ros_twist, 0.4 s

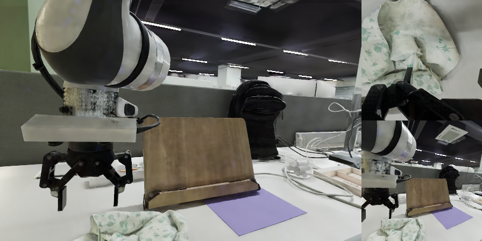R 405 346 103, -1 2 -100, 12 99 2, 88. Camera 50 318 309, 92 -38 -11, -38 -92 5

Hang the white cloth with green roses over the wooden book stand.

twist: {linear: {x: 0.007, y: 0.025, z: -0.015}, angular: {x: -0.03, y: 0.00, z: 0.02}}
gripper: {position: 0.088}
